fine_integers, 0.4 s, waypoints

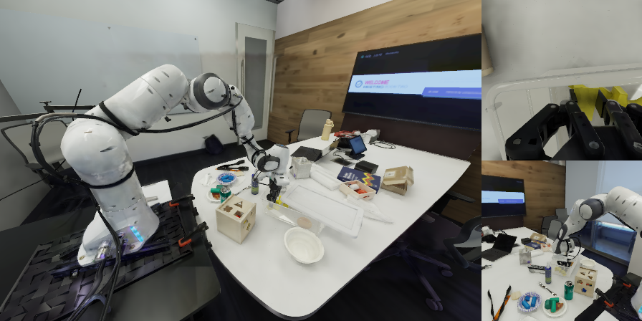R 622 -35 41, -9 -3 -100, 92 37 -10, 30. Camera 132 -511 647, 46 77 -45, 86 -51 0
62173,-3472,4124,-17237,-25519,1162,2973

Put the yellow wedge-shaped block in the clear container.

62710,-3162,4020,-17444,-25590,871,0
